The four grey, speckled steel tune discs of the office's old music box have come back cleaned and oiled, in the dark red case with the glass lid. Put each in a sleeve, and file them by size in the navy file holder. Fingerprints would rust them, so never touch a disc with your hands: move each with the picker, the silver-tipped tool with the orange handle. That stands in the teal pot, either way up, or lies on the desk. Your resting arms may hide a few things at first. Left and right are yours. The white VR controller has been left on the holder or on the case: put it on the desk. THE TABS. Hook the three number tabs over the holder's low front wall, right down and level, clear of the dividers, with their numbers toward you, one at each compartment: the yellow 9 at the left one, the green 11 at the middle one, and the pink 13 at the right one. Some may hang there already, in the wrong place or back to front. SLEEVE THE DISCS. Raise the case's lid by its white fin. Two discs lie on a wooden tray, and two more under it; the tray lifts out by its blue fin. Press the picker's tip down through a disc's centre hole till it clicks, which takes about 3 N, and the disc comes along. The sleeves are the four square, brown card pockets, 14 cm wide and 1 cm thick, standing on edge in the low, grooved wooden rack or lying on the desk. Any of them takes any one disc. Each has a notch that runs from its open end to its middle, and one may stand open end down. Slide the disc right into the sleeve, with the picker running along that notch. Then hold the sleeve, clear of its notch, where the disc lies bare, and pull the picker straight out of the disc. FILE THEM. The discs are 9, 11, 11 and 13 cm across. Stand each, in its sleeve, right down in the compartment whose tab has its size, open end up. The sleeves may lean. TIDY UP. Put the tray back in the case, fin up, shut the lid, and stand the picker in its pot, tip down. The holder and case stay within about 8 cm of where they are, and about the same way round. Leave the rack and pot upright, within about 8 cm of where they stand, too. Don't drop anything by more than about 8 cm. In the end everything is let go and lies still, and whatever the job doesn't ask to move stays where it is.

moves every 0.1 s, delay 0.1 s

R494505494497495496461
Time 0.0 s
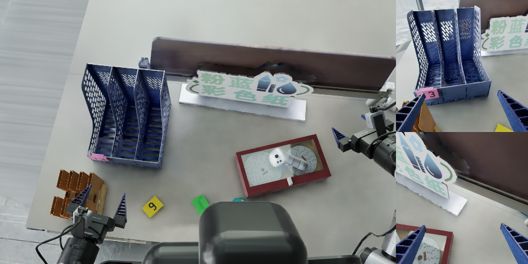C571 R612756346468557576592498540104e614735237 L431758294523525594597500477103e416698174

R487511487494491493461
R477518478490484488475
R471524472488479485494
R468525470487476485500
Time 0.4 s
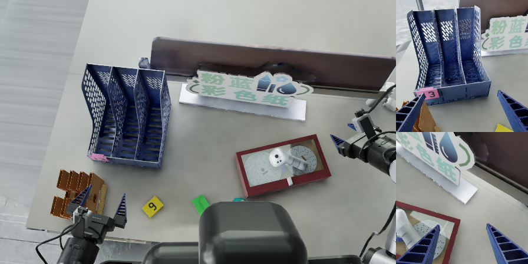C571 R605762340465569563583493555065e616733238 L431758294523525594597500477103e416698174

R468525469487475487500
R468524470487474489500
R468525470487473490500
R471527475489477492500
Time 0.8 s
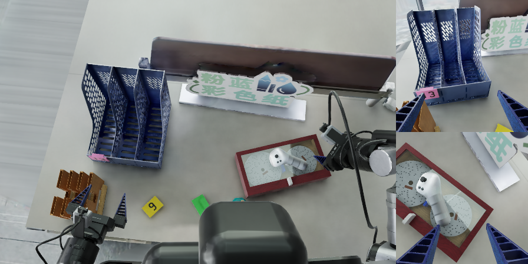C571 R592772327460586533556494583065e619728243 L431758294523525594597500477103e416698174

R474528480491482494500e503489516
R483523491495490497500e504490510
R492518498498497499500
R496509501
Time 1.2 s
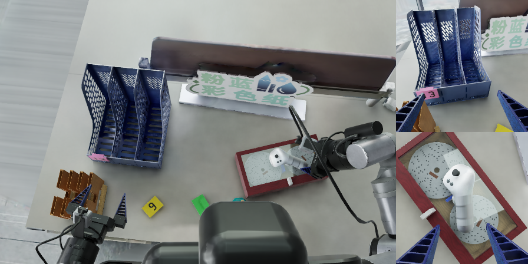C571 R583782322461591516537500593065e620725249 L431758294523525594597500477103e416698174

R498503500
hold
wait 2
R498506502500498500491
R497512505500497500491
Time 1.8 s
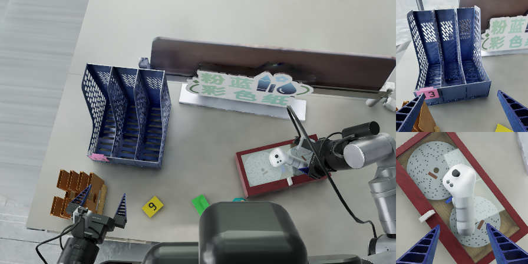C571 R582784322461591516537500593063e619726249 L431758294523525594597500477103e416698174

R493518505500498500495
R492521505
R490521503e497502505
R491519503e498500505
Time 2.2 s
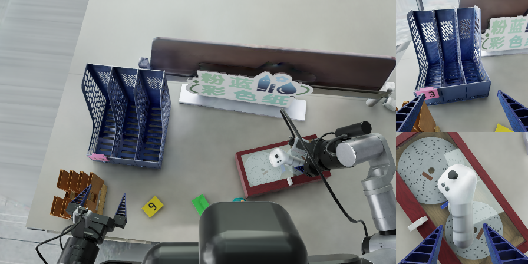C571 R579791324460591515535499594056e617728251 L431758294523525594597500477103e416698174

R494515501
R495511501
R497505501
R498502500
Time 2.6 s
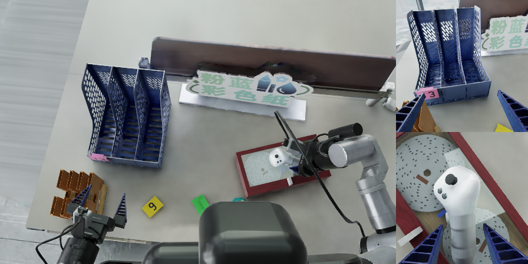C571 R577797325461591515535500594056e616729252 L431758294523525594597500477103e416698174

hold
hold
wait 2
R500500500500499500460
R500500500500499500460
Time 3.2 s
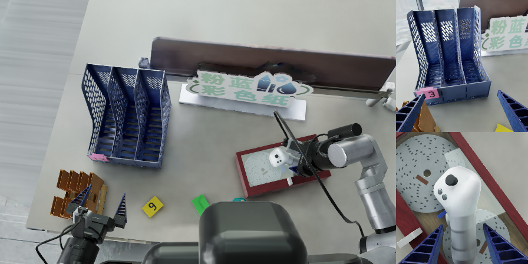C571 R577797325461591515534500594049e616729252 L431758294523525594597500477103e416698174

R500500500500500500460
R500500500500500500465
R500500500500500500465
R500500500500500500465
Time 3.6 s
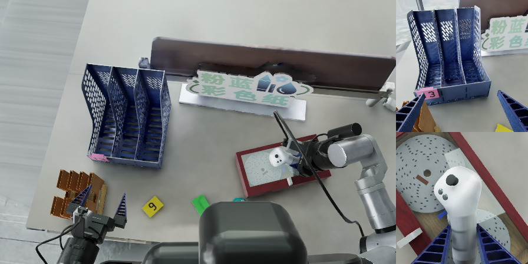C571 R577797325461591515534500594036e616729252 L431758294523525594597500477103e416698174

R500492500
R500485500
R487476503499498500490
R474472505498497501490
R453480508498496501490
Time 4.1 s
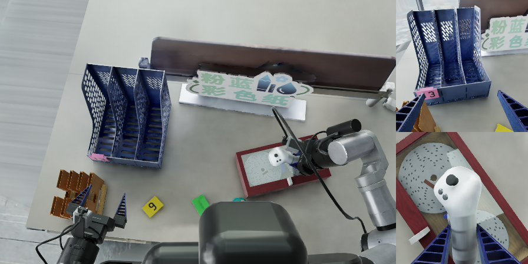C571 R574791325460591512533502594036e615728255 L431758294523525594597500477103e416698174

R441491507496495500490
R434496506497495499490e469503536
R437497508e468501533
R437500506
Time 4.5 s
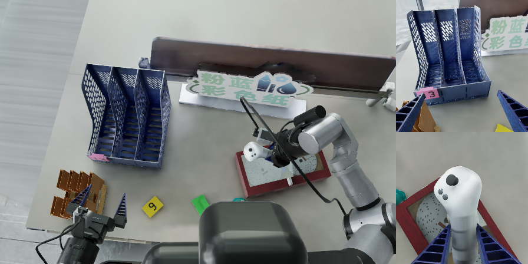C571 R551787328460592506529506595036e605729269 L431758294523525594597500477103e416698174

R437502506501500499490
R438507507502501499490
R437511508502501499490
R441519508503503501490
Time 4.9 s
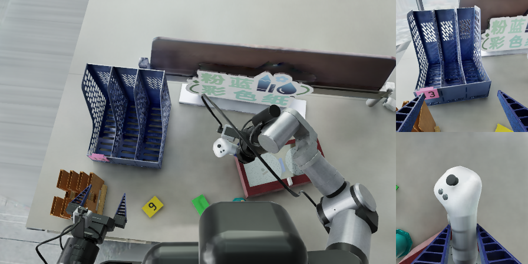C571 R525789332462592508530504595036e590732278 L431758294523525594597500477103e416698174

R443524509504503502490
R463534505502502501490
R477538504501501501490
R494535502
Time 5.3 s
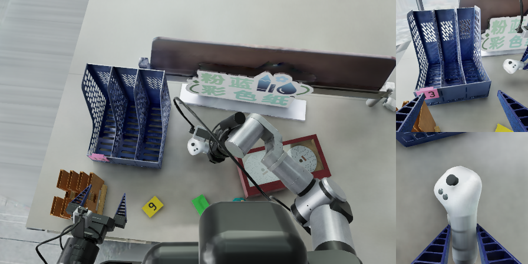C571 R505800336460591514533500594036e575735280 L431758294523525594597500477103e416698174

R498527499
R501516500
R500510499
R499504500e503497502
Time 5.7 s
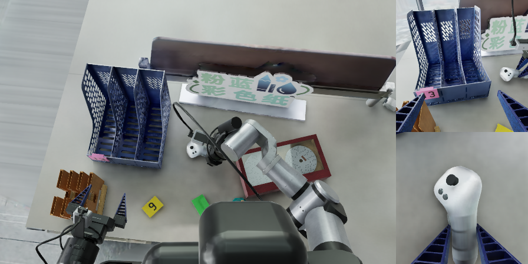C571 R504810336461591514534500594036e572737279 L431758294523525594597500477103e416698174

Re504497503
R501499502
hold
hold
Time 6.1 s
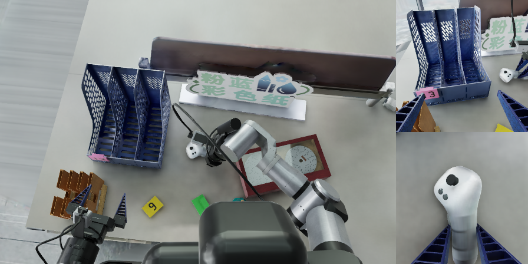C571 R504811336460591514534500594036e572736280 L431758294523525594597500477103e416698174

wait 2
R501499501500501500521
R500500501500501501521
R500500501500500501516
hold
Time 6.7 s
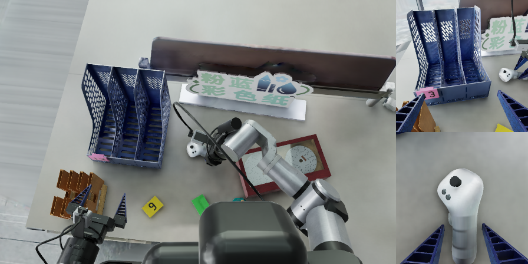C571 R504810337460590514534500594054e573736280 L431758294523525594597500477103e416698174

hold
hold
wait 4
R504490498 L498504512496498496460
R509479497 L497509523492496491460
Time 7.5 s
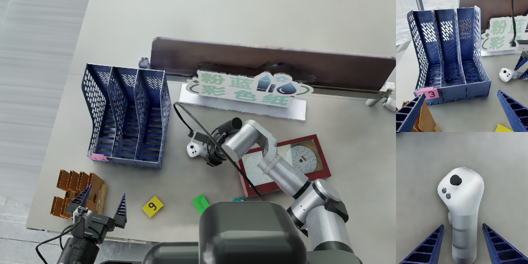C571 R505810336460591514534501594055e573736279 L430759294522527594597498478097e415699175

R509474497 L497511540486492486460
R509474496 L494515550480489482460
R505484497 L495510548479488482472
R500494500 L493509541478486484488
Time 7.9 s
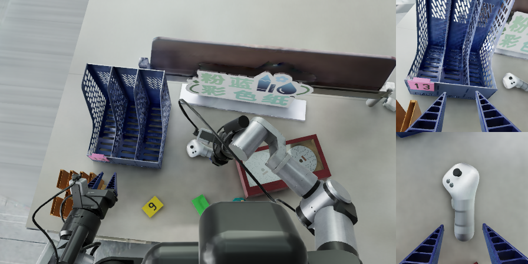C571 R509801335460591514534501594055e579735279 L428766309517546587596473496037e403706189

L492507533478484486500
L490506528478483487500
L490506521478481489500
L488506517478480490500
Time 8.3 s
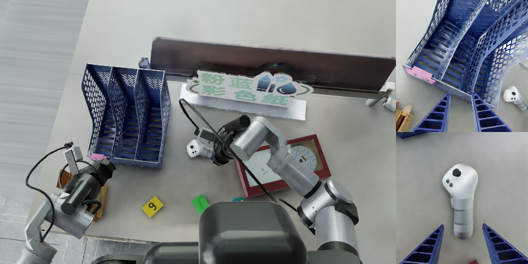C571 R509801335460591514534501594055e579735279 L425770321509572569585458532031e393710214

L489505513479478491500
L486505510479477492500
L487506507480477493500
L485506505480475494500
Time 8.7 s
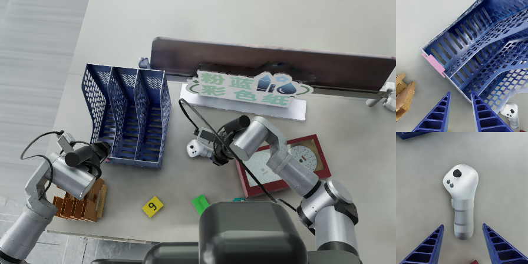C571 R509800335460590514534501594055e579735279 L420773325500590544563466570031e391710237

L487507503480475493500
L486508503480474493500
L486513502480474493500
L486517502481474494500
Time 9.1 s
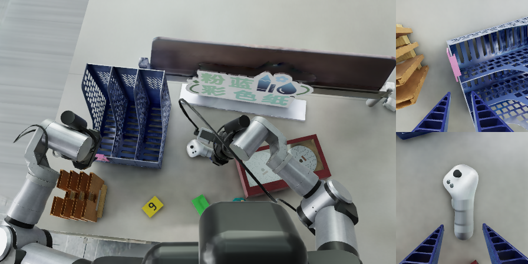C571 R509800335460590514534501594055e579735279 L414777326497599514529487595031e396712254

L492518501489484496500
L497518501496495499500e502496508
L500511500e498494502
L498503499
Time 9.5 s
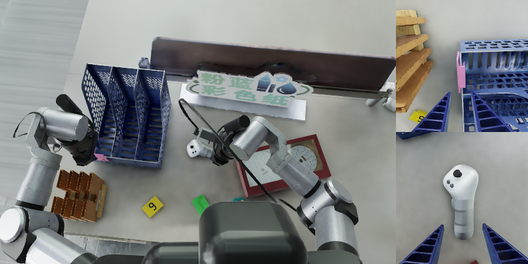C571 R509800335460590514534501594055e579735279 L412784326500600500511500599031e400713263

hold
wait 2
L496507502
L493515503
L496518502
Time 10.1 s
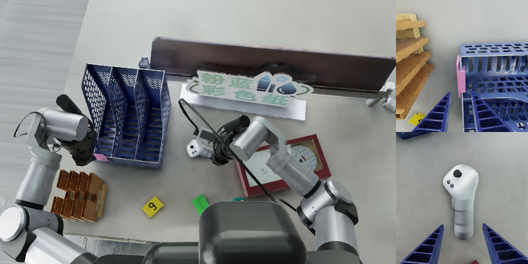C571 R509800335460590514534501594055e579735279 L411786327499600500511500599031e400712263

L499517501
L501516500
L501516499
L501510499
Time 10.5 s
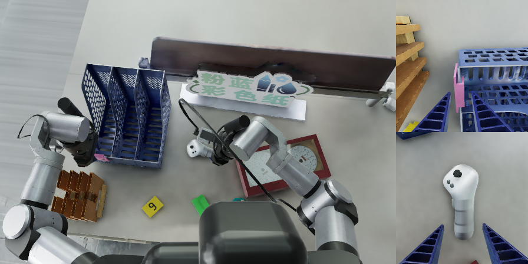C571 R509800335460590514534501594055e579735279 L410792327499600500511500599031e402715264

L500504499
hold
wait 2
L501501500500500499494
L501501500500500499494
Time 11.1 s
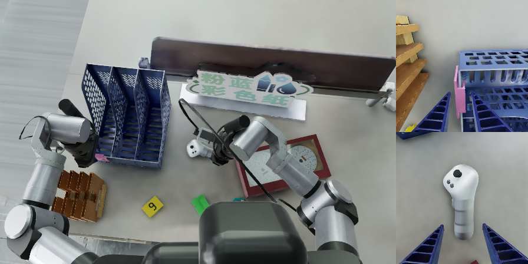C571 R509800335460590514534501594055e579735279 L410794327499600500511500599030e402715264

L501500500500500500488
L501500500500500500488
L500500500500500500488
L500500499500500500491
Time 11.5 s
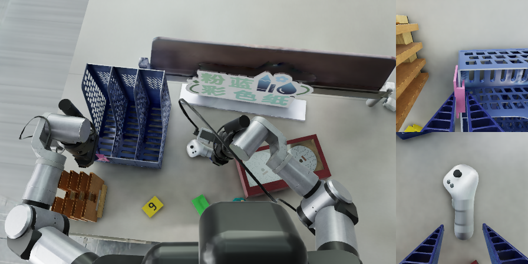C571 R509800335460590514534501594055e579735279 L410794327500600500511500599014e402716264

L500500499500500500493
L500500500500500500495
L499500500500500500495
L499500500500500500504
